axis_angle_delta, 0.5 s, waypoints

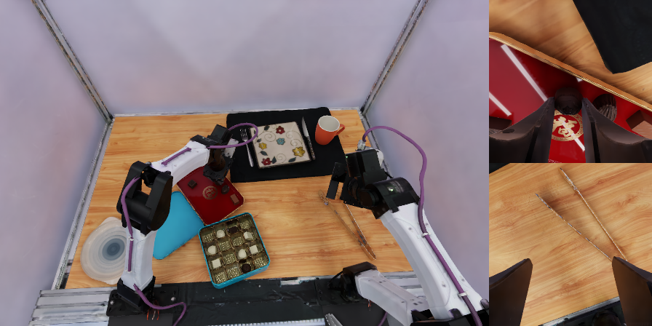R 229 -304 184, 55 -23 -80, -35 -94 3, 84. L 392 89 26, 27 -14 -95, -46 -89 0, 28. Camera -99 23 874, 55 -3 -83, -5 -100 1

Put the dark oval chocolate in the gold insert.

right position: 0.0 0.0 0.0; rotation: -0.33 -0.85 0.41 0.1
left position: -10.0 -0.7 7.2; rotation: 0.05 -0.08 1.00 21.3; gripper: 1.6
